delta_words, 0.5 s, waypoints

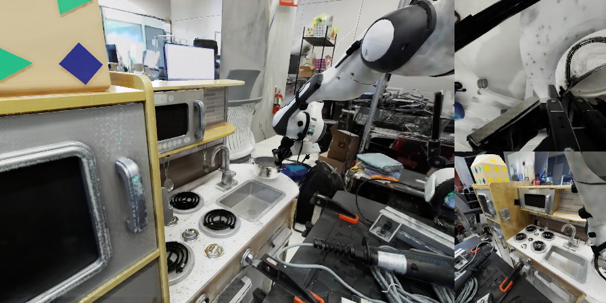R 256 408 946, -19 92 35, -90 -2 -44, 7. Camera 473, 2 36 93, 100 -4 0

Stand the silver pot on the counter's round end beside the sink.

R down 16 away 10 tipaway 1 cw 1 tipright 1 close 7
